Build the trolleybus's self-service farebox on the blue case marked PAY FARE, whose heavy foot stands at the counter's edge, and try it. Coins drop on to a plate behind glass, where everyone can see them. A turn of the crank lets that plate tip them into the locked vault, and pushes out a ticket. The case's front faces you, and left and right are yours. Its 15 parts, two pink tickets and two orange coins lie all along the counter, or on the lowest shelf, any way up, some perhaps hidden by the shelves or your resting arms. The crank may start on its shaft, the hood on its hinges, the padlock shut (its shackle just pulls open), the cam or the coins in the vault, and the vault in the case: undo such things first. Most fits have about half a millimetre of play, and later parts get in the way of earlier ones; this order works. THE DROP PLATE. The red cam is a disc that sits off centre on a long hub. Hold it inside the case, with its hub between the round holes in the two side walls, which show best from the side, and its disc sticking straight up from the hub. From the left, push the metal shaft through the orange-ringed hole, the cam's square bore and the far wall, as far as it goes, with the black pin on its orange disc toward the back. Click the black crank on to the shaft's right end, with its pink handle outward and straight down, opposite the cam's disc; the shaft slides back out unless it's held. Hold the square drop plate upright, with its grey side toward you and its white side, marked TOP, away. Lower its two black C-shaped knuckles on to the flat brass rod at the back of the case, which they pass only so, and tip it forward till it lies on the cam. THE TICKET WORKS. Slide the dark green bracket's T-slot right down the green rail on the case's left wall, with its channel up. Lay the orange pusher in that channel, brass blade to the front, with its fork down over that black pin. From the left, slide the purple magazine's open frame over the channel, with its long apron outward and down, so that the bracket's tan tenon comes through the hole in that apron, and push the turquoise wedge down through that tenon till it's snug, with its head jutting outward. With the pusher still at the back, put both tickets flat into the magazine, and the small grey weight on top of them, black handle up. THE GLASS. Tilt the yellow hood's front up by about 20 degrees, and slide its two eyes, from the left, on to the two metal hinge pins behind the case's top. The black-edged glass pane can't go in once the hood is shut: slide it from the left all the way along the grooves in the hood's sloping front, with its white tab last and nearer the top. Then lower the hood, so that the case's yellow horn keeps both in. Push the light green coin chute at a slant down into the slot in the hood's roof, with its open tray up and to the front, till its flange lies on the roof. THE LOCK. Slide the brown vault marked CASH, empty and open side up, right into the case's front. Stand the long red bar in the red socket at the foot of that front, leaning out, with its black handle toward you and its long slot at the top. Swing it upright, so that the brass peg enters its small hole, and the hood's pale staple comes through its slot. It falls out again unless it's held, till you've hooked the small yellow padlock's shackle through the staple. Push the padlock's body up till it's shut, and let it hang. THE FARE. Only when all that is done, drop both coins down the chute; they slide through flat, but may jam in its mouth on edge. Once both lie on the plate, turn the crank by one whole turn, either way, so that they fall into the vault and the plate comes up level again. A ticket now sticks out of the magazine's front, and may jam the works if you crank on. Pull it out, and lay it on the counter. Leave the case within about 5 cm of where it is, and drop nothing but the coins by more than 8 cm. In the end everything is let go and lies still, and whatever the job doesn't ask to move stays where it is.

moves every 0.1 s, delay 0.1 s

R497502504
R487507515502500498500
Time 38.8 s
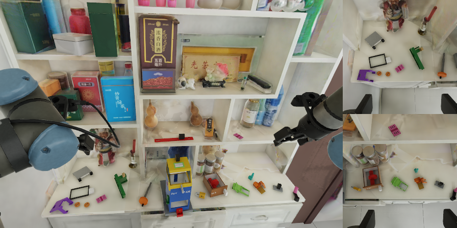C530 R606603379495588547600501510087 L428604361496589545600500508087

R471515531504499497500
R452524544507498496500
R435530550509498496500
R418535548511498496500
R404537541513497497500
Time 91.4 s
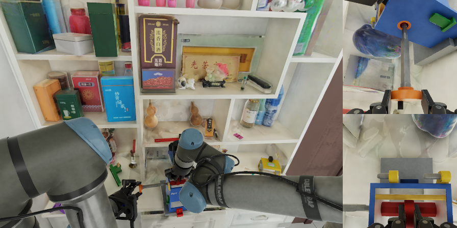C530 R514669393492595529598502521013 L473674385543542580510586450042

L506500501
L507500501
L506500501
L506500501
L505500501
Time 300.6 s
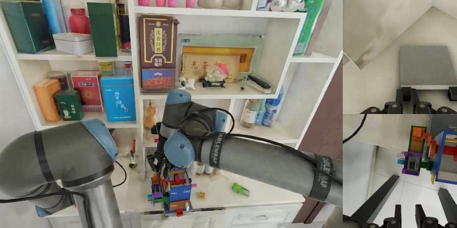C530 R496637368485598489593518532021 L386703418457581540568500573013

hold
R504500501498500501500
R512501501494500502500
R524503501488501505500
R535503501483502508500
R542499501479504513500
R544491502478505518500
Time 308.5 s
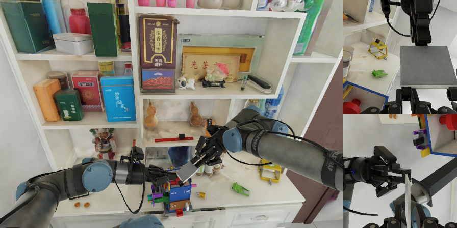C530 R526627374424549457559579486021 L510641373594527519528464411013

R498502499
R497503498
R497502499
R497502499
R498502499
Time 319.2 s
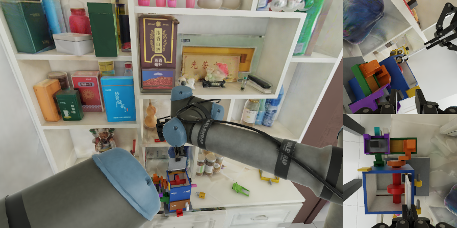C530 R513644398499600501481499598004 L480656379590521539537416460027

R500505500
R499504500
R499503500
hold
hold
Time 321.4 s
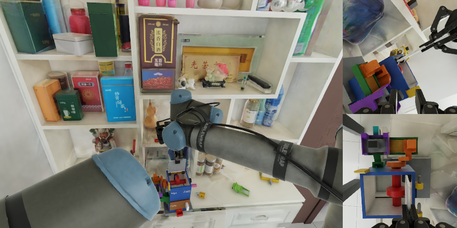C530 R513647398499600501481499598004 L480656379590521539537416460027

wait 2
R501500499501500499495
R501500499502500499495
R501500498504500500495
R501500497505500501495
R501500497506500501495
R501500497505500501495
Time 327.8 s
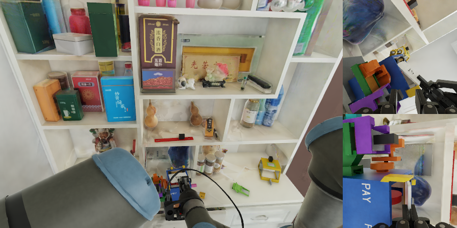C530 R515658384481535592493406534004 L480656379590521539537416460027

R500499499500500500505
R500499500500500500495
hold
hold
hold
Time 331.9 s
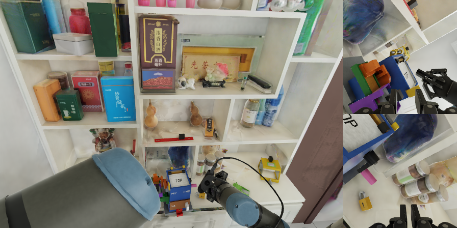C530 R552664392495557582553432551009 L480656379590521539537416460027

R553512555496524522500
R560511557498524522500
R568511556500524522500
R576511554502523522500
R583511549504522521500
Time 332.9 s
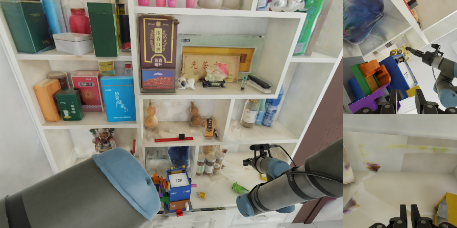C530 R618674436512557581599486495009 L480656379590521539537416460027

R571506506508512509500
R559505503507509506500
R544504500505507505500
R527503500503504503500
R512501500
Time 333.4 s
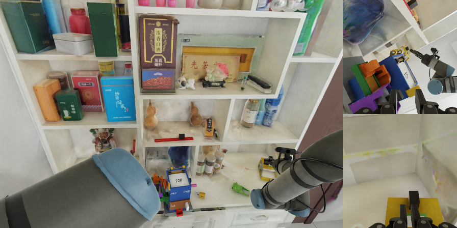C530 R646677438519551584598499479009 L480656379590521539537416460027

R503500501
hold
hold
hold
R501502503500500500526
R502503506500500500526
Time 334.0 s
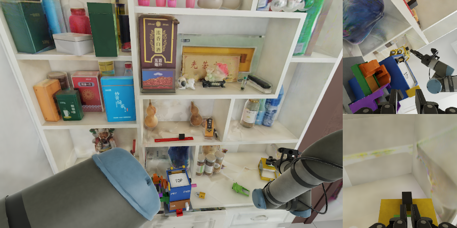C530 R648677439519550584598500478010 L480656379590521539537416460027

R502505508500500500525
R502504507500500500511
R501504506
R502503506
R501503506
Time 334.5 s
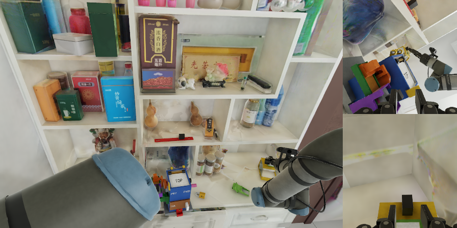C530 R648679442519550584598500478035 L480656379590521539537416460027

R501503505
R501502503
R501503503
R501502503
R501502503
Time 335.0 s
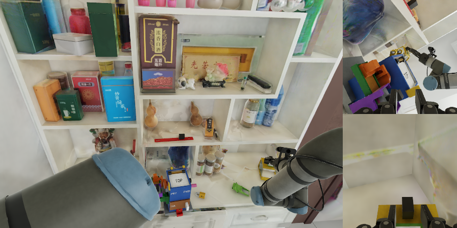C530 R649680444519550584598500478035 L480656379590521539537416460027

R501501503
R501502503
R500502503
R501502502
R501501502
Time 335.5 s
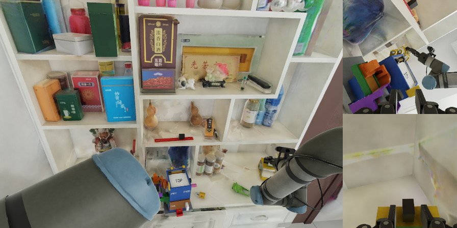C530 R649681445519550584598500478035 L480656379590521539537416460027

R501501502
R500502502
R500502502
R501501503
R501501503
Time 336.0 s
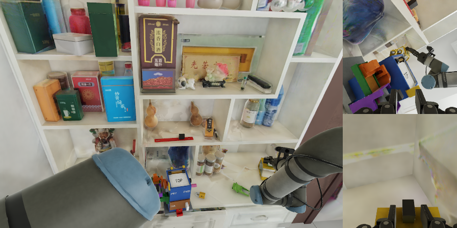C530 R649682446519550584598500478035 L480656379590521539537416460027

R501501503
R500501502
hold
hold
hold
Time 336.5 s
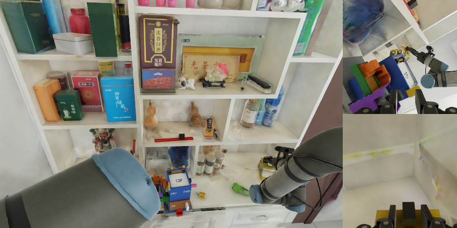C530 R650682447519550584598500478035 L480656379590521539537416460027

hold
R500501500500500500464
R500501500500500500464
R500500500500500500465
R500499500500500500482
R500499500500500500482
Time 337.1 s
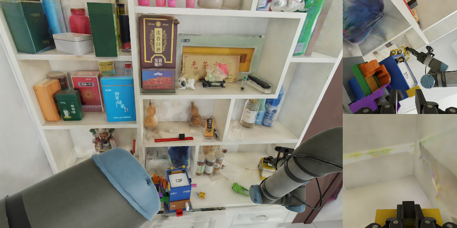C530 R650682447519550584598500478017 L480656379590521539537416460027

R500499500500500500482
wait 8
R498496498
R491484492499500501490
R482470482497500503490
R474458471496500505490
R471454461496500506490
R471455453495500506490
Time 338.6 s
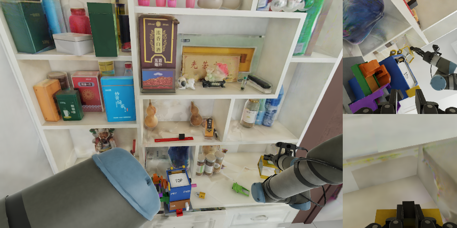C530 R643671439517554582597504478017 L480656379590521539537416460027

R474462449495500505490
R478471451495500504490
R484482458497501503490
R490490473498501502490
R496497487
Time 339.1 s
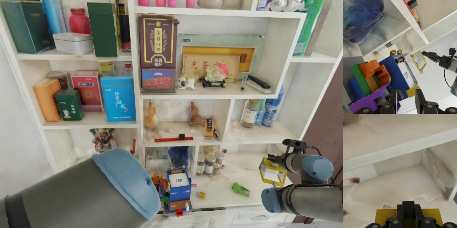C530 R633656418513561579597509477017 L480656379590521539537416460027

R499499497
hold
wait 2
R492499503499499501490
R470493510499496502490
R438484517498491504490
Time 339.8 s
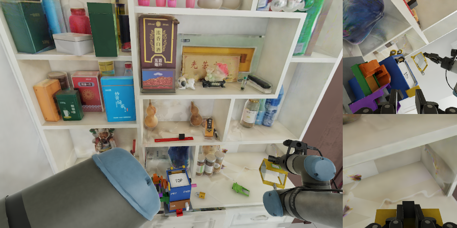C530 R631656417512562578597509477017 L480656379590521539537416460027

R406474519497487505490
R383466514495484506490
R368460502494483506490
R365456486494482505490
R369454470494482504490
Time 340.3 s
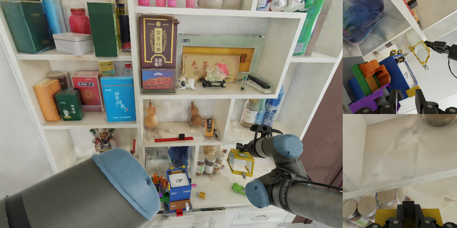C530 R584643420490567573599516498017 L480656379590521539537416460027

R383455460495483503490
R404461456495486503490
R429469460496489502490
R457479472497493501490
R482490487499497500490
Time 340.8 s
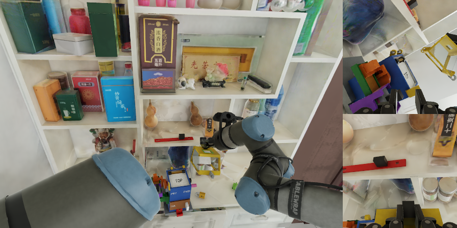C530 R539626402472572563596521519017 L480656379590521539537416460027

R496497497
hold
hold
hold
R491503503499500499490
R467512510497500494490
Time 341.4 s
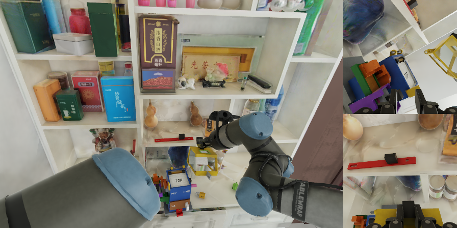C530 R537624400471572562596521520017 L480656379590521539537416460027

R438524517495501488490
R418534518495501483490
R419536514496500484490
R440529507498500488490
R471515503499500494490
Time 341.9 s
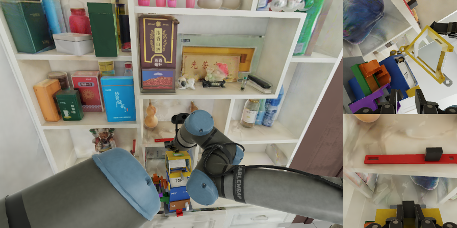C530 R508636406486580558598503519017 L480656379590521539537416460027

R493504500
hold
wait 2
R500504500
R500507500
R500509500
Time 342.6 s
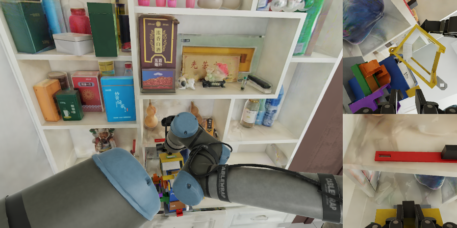C530 R504638406489581558598500519017 L480656379590521539537416460027

R500509500
R502506501
R504504501
R505502501
R505501501
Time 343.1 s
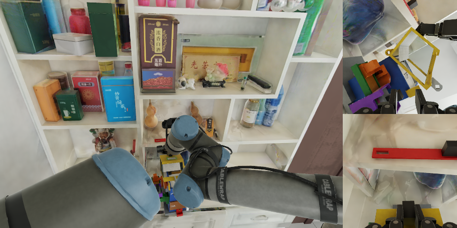C530 R505641406489581558598500519017 L480656379590521539537416460027

R505500501
R505500501
R503500500
R503500500
R503500500
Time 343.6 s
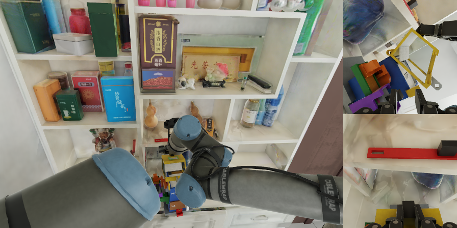C530 R506641407489581558598500519017 L480656379590521539537416460027

R503500501
R503500501
R503500501
R503500500
R503500500
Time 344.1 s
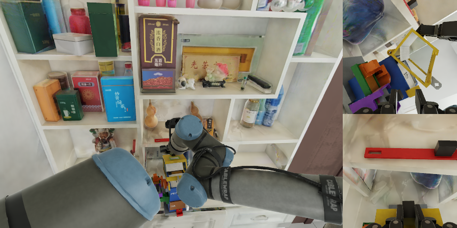C530 R508641407489581558598500519017 L480656379590521539537416460027

R503500500
R503500501
R503500501
R503500500
R503500500
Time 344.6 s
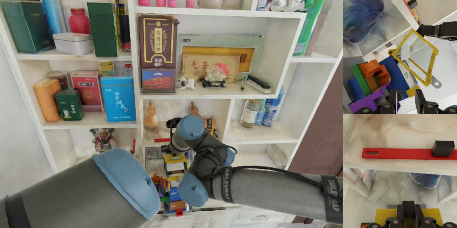C530 R509641407489581558598500519017 L480656379590521539537416460027

hold
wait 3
R501500500
R502500500
R503500500
R503500500
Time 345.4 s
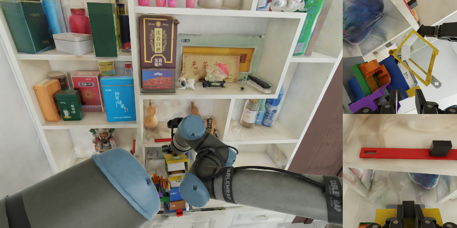C530 R510641407489581558598500519017 L480656379590521539537416460027

R503500501
R503500501
R503500501
R502500500
hold
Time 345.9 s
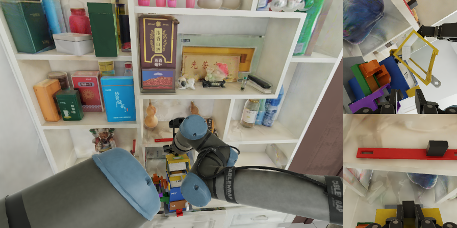C530 R511641408489581558598500519017 L480656379590521539537416460027

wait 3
L501501498501502502500
L504506493502508507500
L506512487504516514500
L505519483505524521500
L498525482506528527500
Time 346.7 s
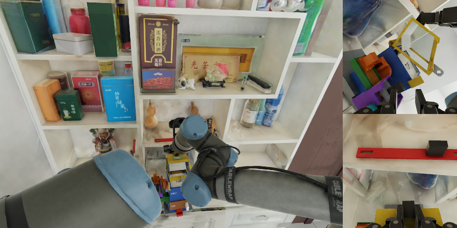C530 R511641407489581558598500519017 L482658375591530528540422453027

L489528485507530532500
L478528492508529535500
L470523502509528535500
L465517511509524534500
L465509516508519530500
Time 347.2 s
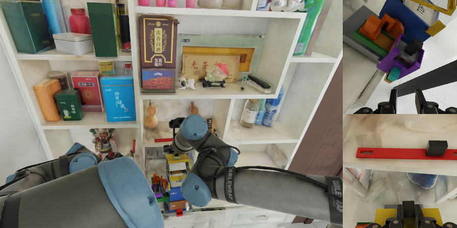C530 R511641407489581558598500519017 L474670371569572496546452426027

L471504516507513524500
L481500512504508515500
L492500506502504506500
L498500503
hold
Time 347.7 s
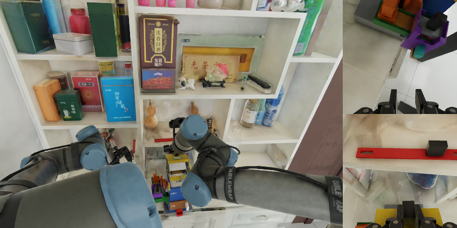C530 R511641407489581558598500519017 L464671376545589492544470415027

hold
hold
L497503501500501502500
L489511502499503506500
L478524504498506512500
L467534507497508518500
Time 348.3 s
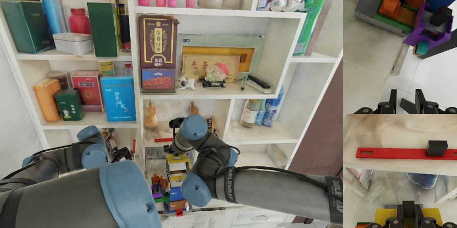C530 R511641407489581558598500519017 L462674377541591490543471414027

L458541511497510524500
L451542515497511527500
L447540519497511529500
L447535521498511530500
L451528522499510530500
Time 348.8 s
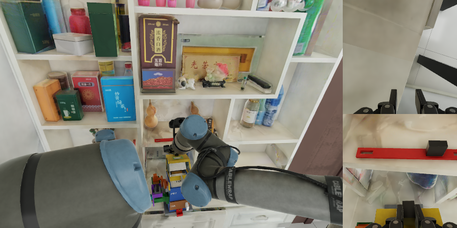C530 R511641407489581558598500519017 L441692383501598482538483409027

L458522522500509527500
L465515520500507523500
L475510516500505518500
L485505510500503512500
L494502505500501505500
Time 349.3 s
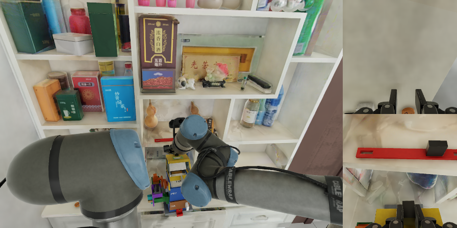C530 R511641407489581558598500519017 L424700391463591483531495405027

L498500501
hold
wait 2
L485498510500500505500
L457491528500500515500
L445488536500500520500
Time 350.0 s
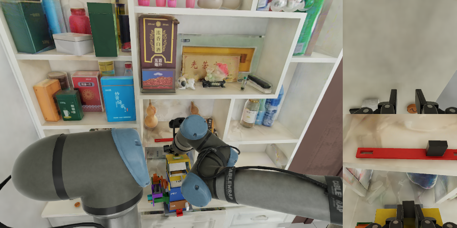C530 R511641407489581558598500519017 L420700394457589483531497405027

L464492524500500513500
L489498507500500504500
hold
hold
hold
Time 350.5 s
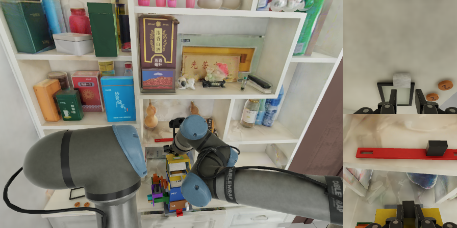C530 R511641407489581558598500519017 L409697401445582483531501405027

L499502501500500500515
L499505502500500500515
L499507502499500500513
L499507502
L499506501
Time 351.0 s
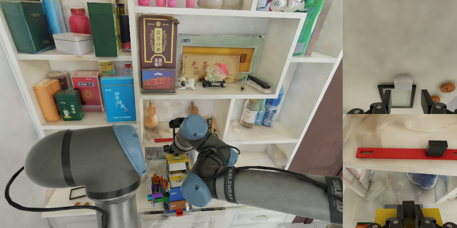C530 R511641407489581558598500519017 L408699401445582482531500405042

L499505501
L499505501
L499505501
L500503501
L499502501
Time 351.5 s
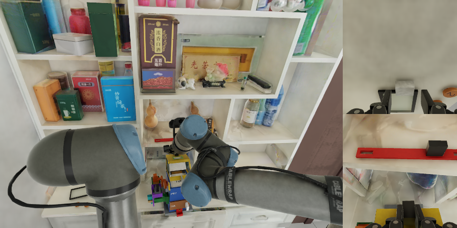C530 R511641407489581558598500519017 L408701402445582482531500405042

L499502501
L498503500
L498503500
L498503499
L499504499
L499504499
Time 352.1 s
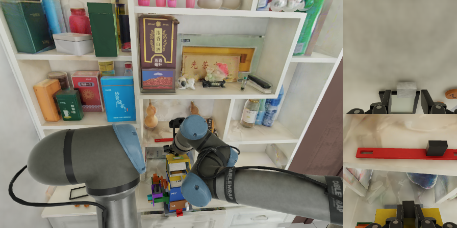C530 R511641407489581558598500519017 L407702402445582482531500405042

L499504499
L498503499
L498503499
L498503499
L499503499
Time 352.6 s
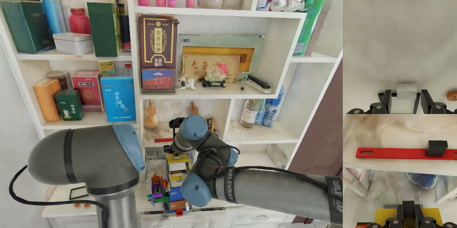C530 R511641407489581558598500519017 L407703402445582482531500405042

L499503499
L500502499
hold
hold
L500501499500499500460
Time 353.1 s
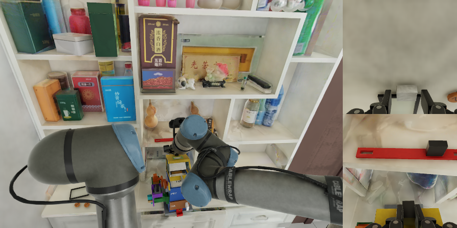C530 R511641407489581558598500519017 L406703402445582482531500405042

L500501499500499500460
L500500500500500500460
L500500501500500500473
L500500501500500500473
L500500500500500500473
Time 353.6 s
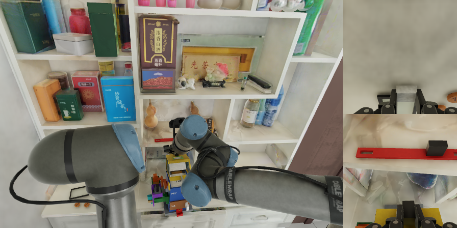C530 R511641407489581558598500519017 L406704401445582482531500405026

hold
hold
hold
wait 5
L502494498503498500490
L508480493509493499490
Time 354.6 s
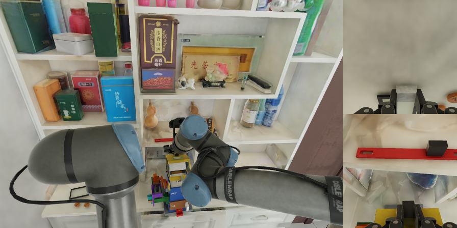C530 R511641407489581558598500519017 L406703401445582482531500405026

L517461486518487498490
L525447478525482496490
L530441472529479495490
L532443468530478494490
L530451468527480493490
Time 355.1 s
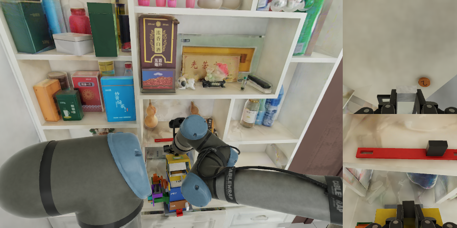C530 R511641407489581558598500519017 L416684393452588497553527420026

L526463472522484494490
L517477482514489495490
L507490492507495498490
L501497499
hold
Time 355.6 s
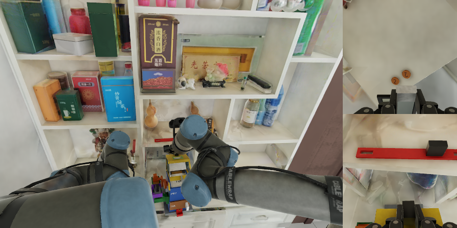C530 R511641407489581558598500519017 L425672384457590512569541441026

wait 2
L500499500501499500490
L502499500503496498490
L506498500506493495490
L510497500508489492490
L513496499510486489490
